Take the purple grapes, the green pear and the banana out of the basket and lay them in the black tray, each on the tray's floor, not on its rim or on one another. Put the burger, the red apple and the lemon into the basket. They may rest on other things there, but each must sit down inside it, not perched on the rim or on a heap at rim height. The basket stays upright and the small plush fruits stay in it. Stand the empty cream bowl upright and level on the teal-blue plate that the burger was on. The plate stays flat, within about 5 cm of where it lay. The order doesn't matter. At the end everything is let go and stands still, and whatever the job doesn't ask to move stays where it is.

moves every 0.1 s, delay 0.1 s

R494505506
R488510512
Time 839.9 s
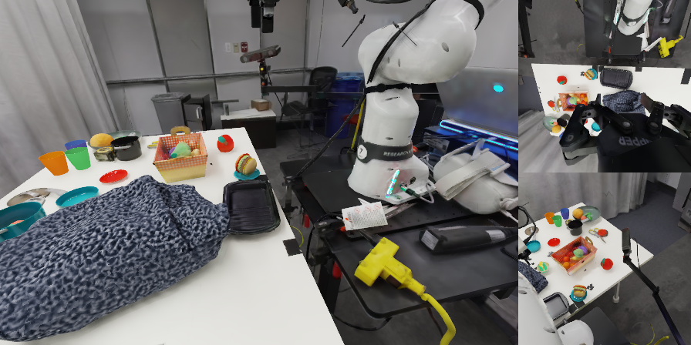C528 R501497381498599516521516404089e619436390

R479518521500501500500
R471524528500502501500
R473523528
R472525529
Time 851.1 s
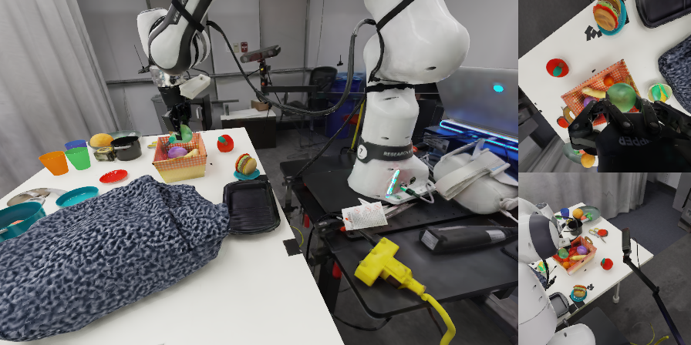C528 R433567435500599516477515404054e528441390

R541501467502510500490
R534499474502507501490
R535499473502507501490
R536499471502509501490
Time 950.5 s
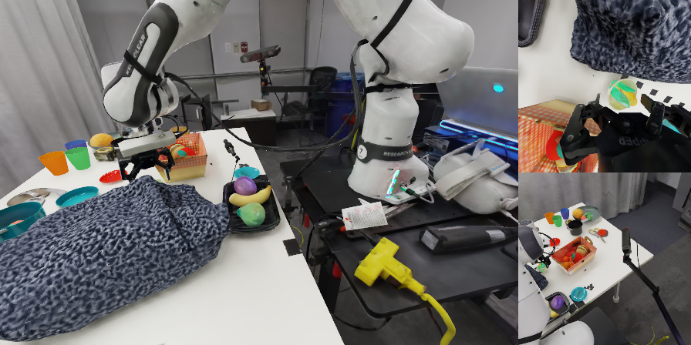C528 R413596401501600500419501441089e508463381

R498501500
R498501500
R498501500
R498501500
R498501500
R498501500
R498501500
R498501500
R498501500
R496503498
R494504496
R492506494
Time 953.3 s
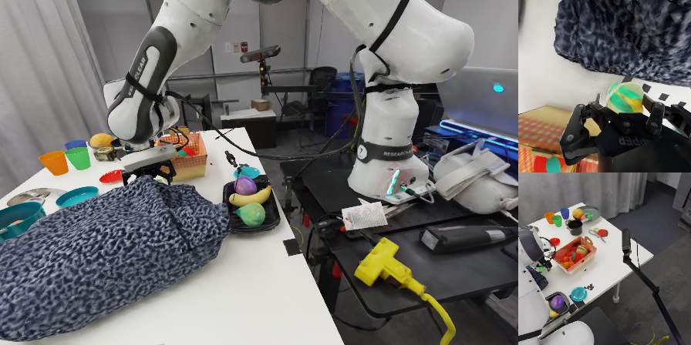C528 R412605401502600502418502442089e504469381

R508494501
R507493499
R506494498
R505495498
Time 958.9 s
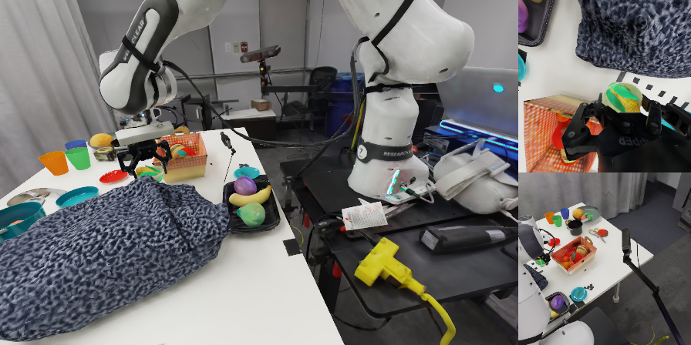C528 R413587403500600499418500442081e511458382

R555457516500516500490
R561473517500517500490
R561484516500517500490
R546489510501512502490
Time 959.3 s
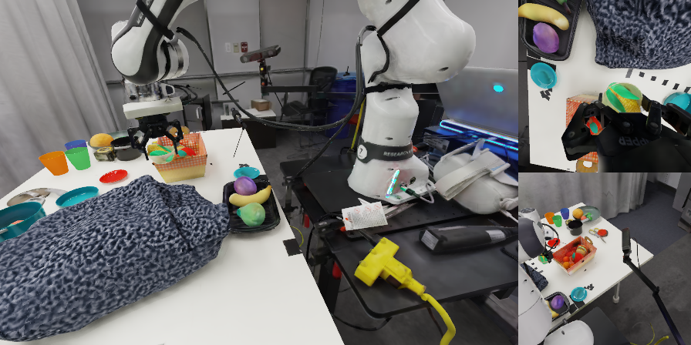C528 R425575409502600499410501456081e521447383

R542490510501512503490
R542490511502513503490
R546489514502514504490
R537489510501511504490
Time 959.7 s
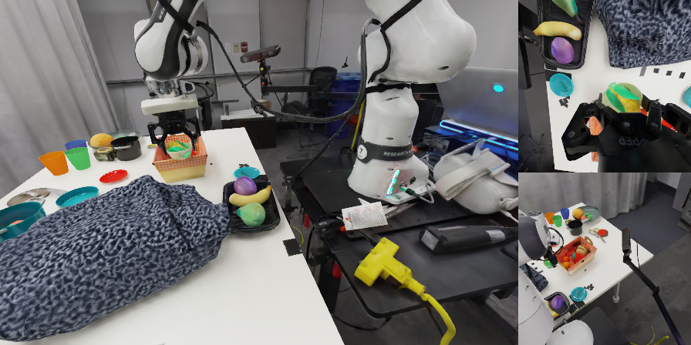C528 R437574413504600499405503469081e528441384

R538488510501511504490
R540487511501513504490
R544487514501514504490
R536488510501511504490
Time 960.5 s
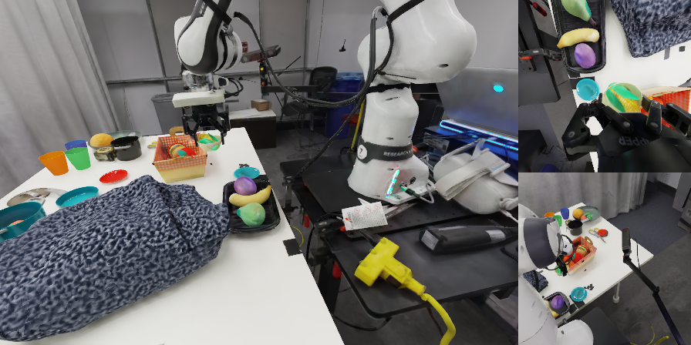C528 R459572423504600499400504495081e541433388

R535488509501512505490
R537489510501513505490
R541491513501515505490
R541501514501515505490
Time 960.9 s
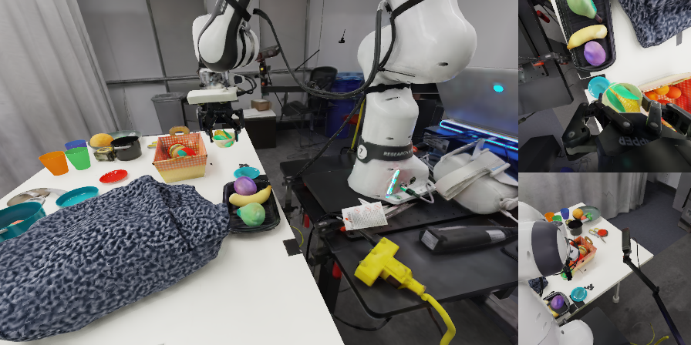C528 R470571428504600500401504509081e548429390

R539510513501514505490
R531514510501512505490
R520524506501507505490
R510532503501504505490
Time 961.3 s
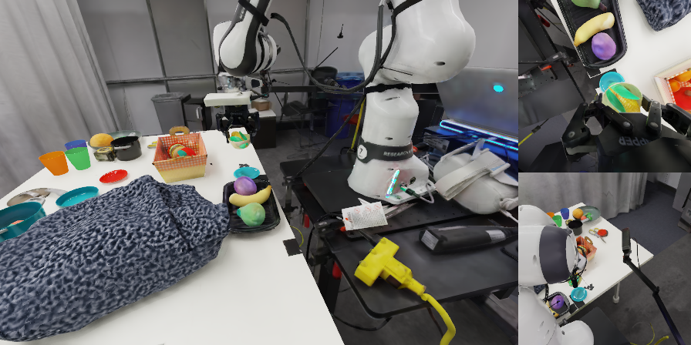C528 R482575432504600499403504523081e552428392

R503539503501502505490
R500535504502499504490
R499533506502498503490
R497529506502498503490
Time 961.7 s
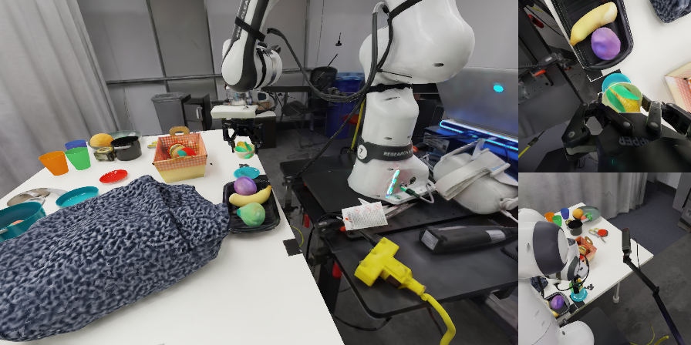C528 R485585431502600498404503527081e545431391

R495524507502498503490
R493519508502498503490
R492515507501498503490
R492512507501498504490
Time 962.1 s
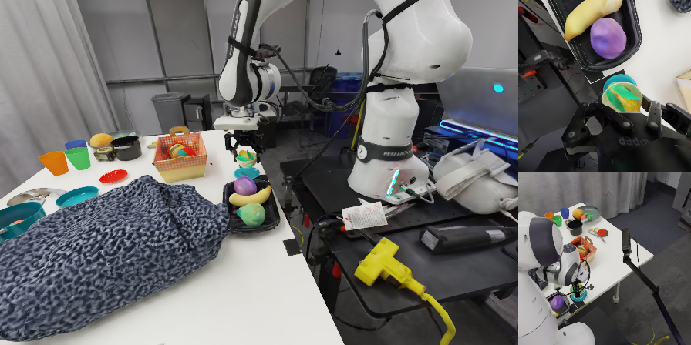C528 R486593431503600499404503527081e537435391

R492510507501498504490
R493509507501498504490
R493508506502498504490
R493508506502498504490
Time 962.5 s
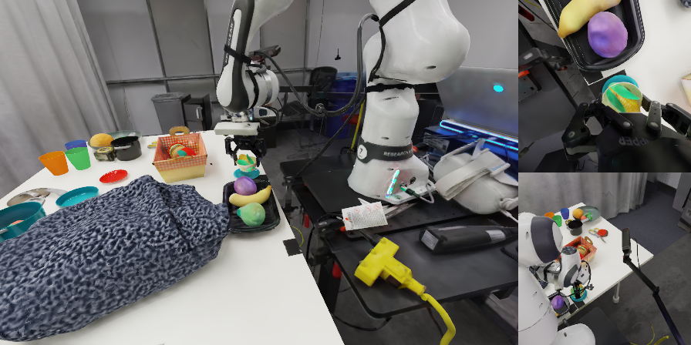C528 R486597432503600499404503526081e533437392

R493506505502499503490
R494503505501499503490
R494500506501499504490
R493498505501499504490
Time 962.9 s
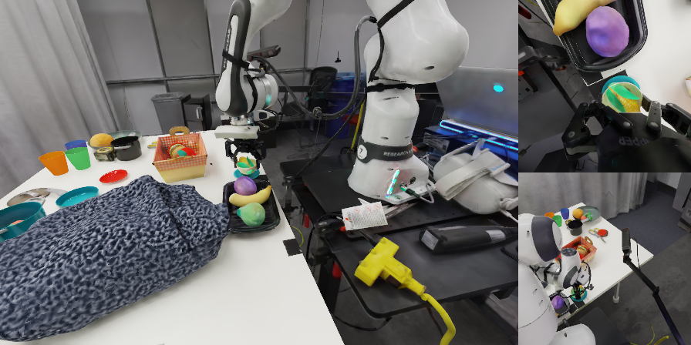C528 R486599432503600499404503527081e531439392

R494497505501498504490
R494497505501498504490
R496498504501498503490
R497498502
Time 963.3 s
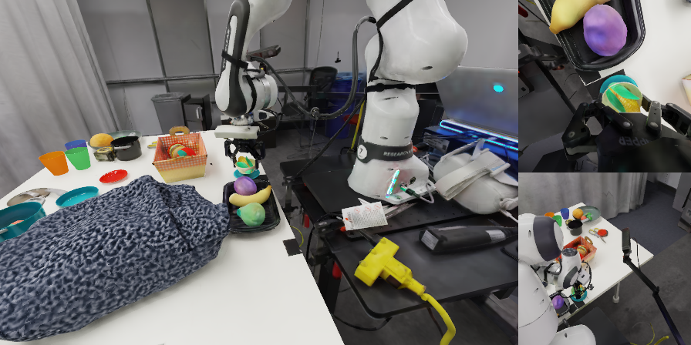C528 R485599433501600499403501526081e531439393

R499498501
hold
hold
hold
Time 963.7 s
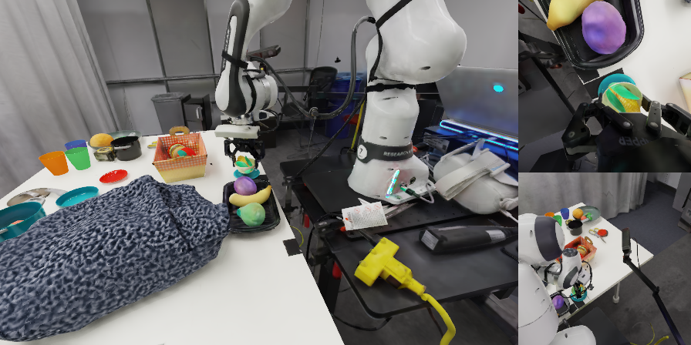C528 R484599433500600500403500525081e531439393

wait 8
R502500499
R502500499
hold
hold
hold
hold
R501503500
R502506500
R502507500
R501509501
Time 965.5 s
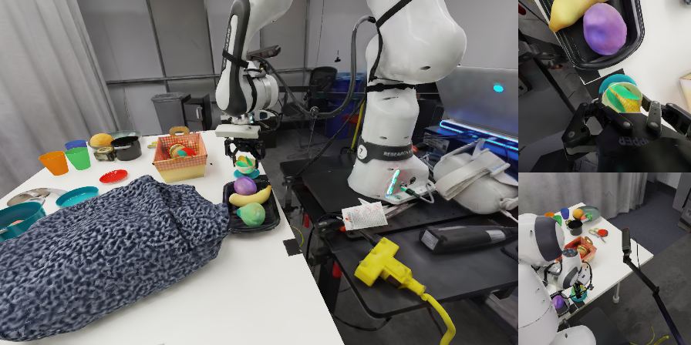C528 R485599433500600500403500525081e531439393

R500511502
R499512503
R499511503
R499510503
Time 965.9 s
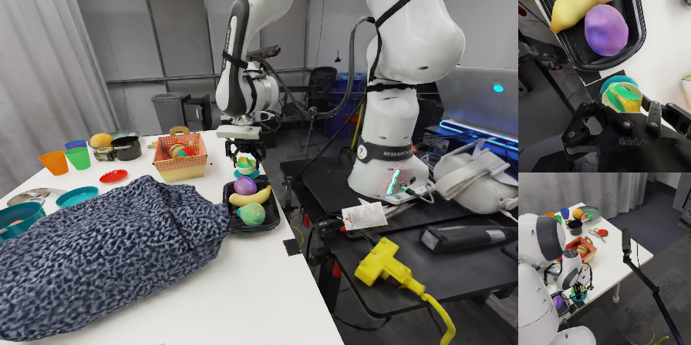C528 R485600432499600499403500525081e531439394

R498509504
R498508504
R498508504
R498507503
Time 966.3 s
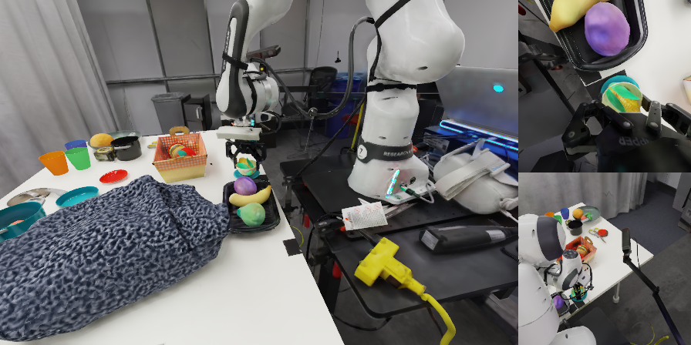C528 R485601432499600499403500525081e530440394

R497505503
R497503502
R497501502
hold
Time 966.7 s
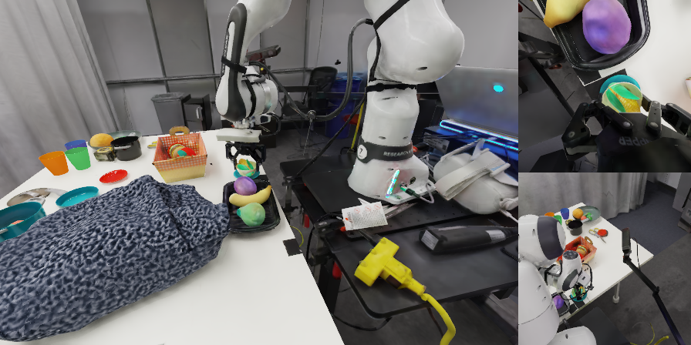C528 R485602433500600500403500525081e529441395

hold
hold
hold
hold
R501500499500500500514
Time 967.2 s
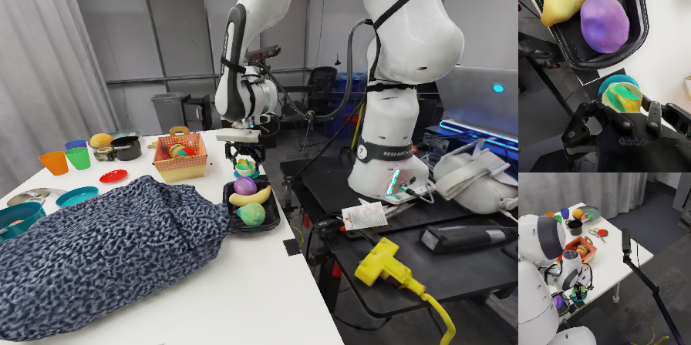C528 R484602433500600500403500525081e528441395

R501500499500500500509
R501500499500500500509
hold
hold
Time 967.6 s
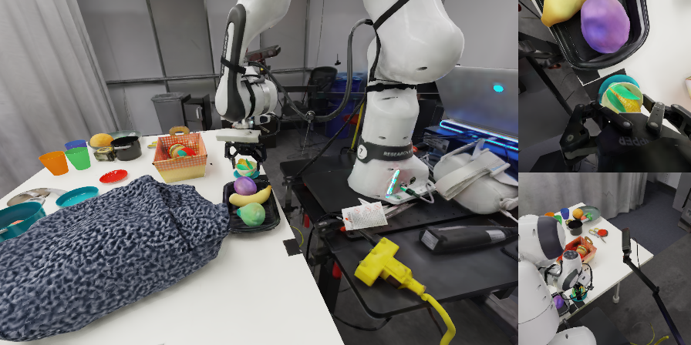C528 R485602433500600500403500525089e528441395

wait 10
R501495499
R501490499
R501484499
R501477499
R502475498499498499500
R503474495499496498500
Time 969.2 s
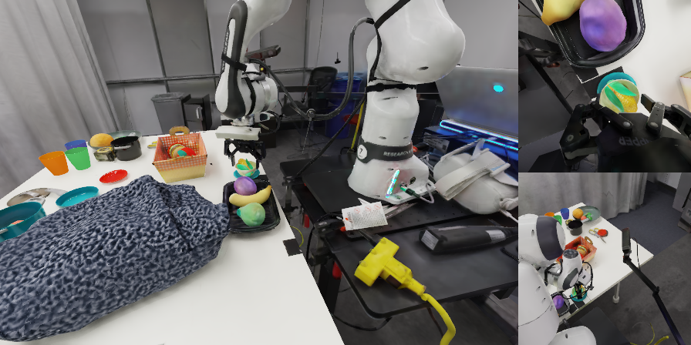C528 R484599434498600501403498524089e530439394

R504478494498489498500
R504483493499484498500
R505486494499479498500
R505489496499476497500
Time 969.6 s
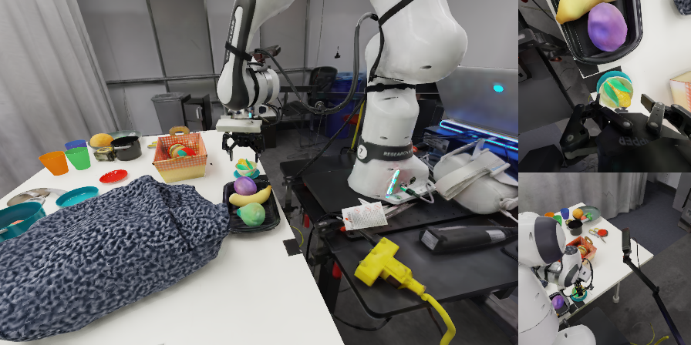C528 R483594434498600501401497513089e535436393

R505489498499474497500
R505489499498474497500
R506489500498474497500
R506489501498474497500
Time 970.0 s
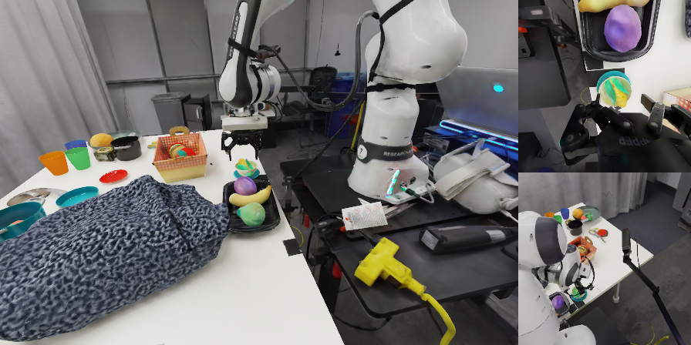C528 R483592434498600501401498488089e537435393

R505489501499474498500
R504489500499474498500
R504491498499481498500
R505493497498488497500
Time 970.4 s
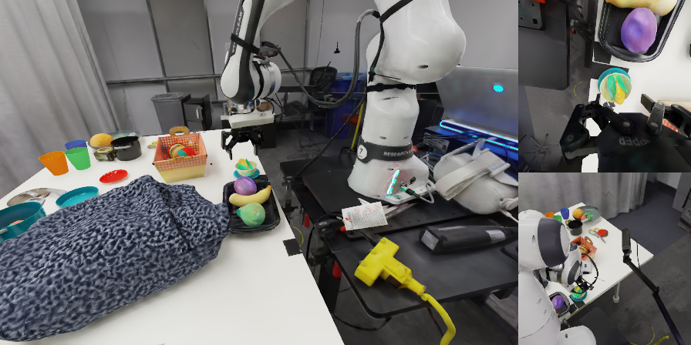C528 R483590435498600502407499463089e539434394

R506495497498494497500
R506496498499497497500
R505496498499498498500
R505496498499498498500
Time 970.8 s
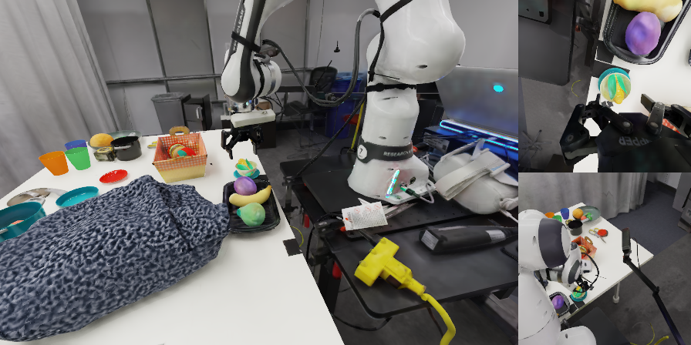C528 R483590435498600501410499457089e540434394

R505496499
R503497499
R502498500
hold
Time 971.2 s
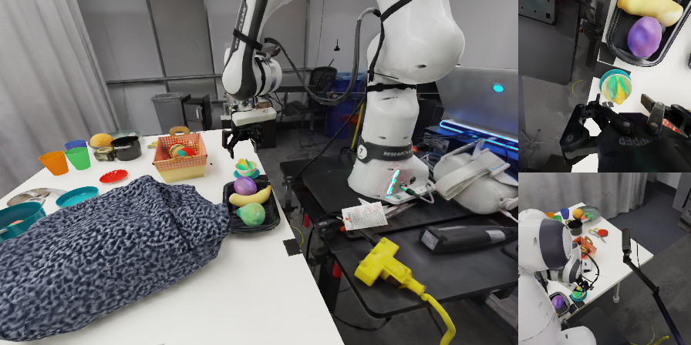C528 R484589434500600500411500455089e541433395

hold
hold
hold
R498504501500494499474
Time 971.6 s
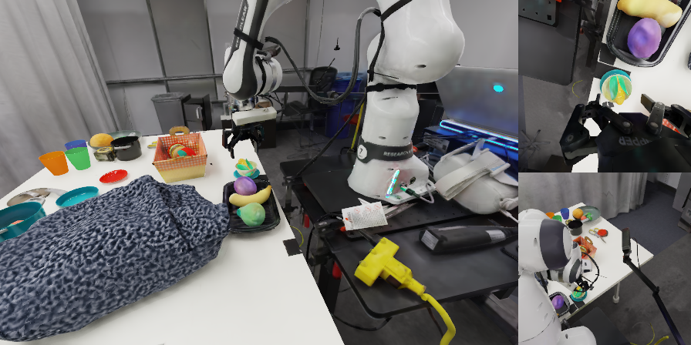C528 R484588434500600500410500456089e542433395

R497506502500486499474
R497511503500487500476
R496514504500490500487
R495515504500493500500
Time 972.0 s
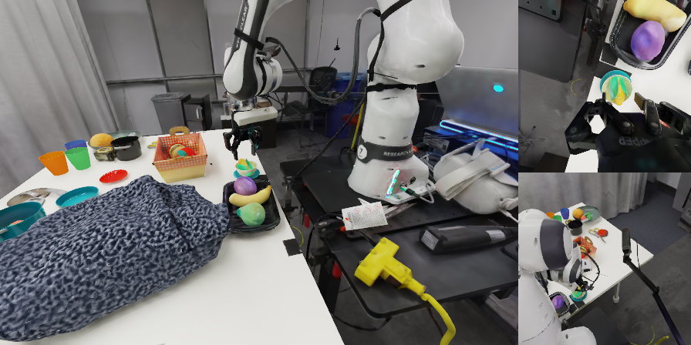C528 R484589434500600500414500449065e542433395

R494517504500495500500
R492517505501497501500
R491518505
R490518505
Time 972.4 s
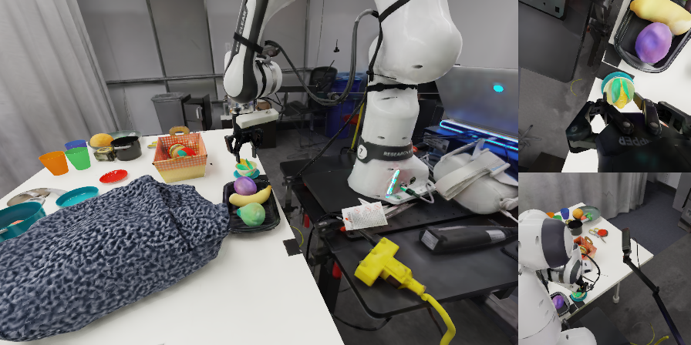C528 R485591434502600499416501446064e540434396

R490518505
R490515505
R491512506
R491509506
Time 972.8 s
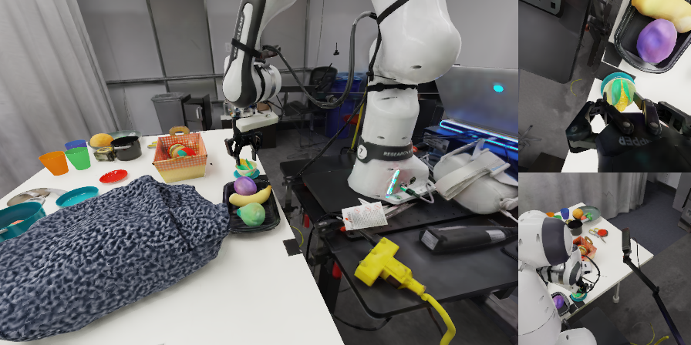C528 R485594434502600499416502446064e537435396

R491508505
R491508505501498502500
R491508504
R493508504
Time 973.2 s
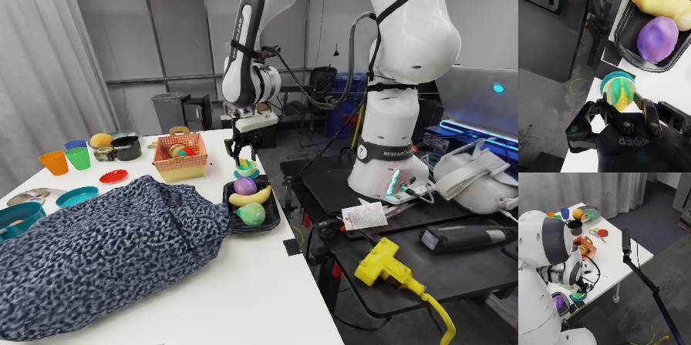C528 R484594434501600500416501446064e537436396

R496506503
R498504502
hold
hold
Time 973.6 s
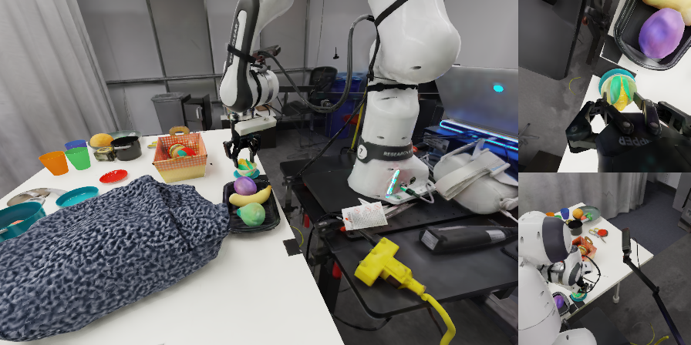C528 R483596435501600500417501445064e534437397

R500498499
R501498499
R501498499
R501498499
R501498499
R501498499
R501498499
R501498499
R501498499
R501498499
R501498499
R501498499
hold
R502499499
R502500499
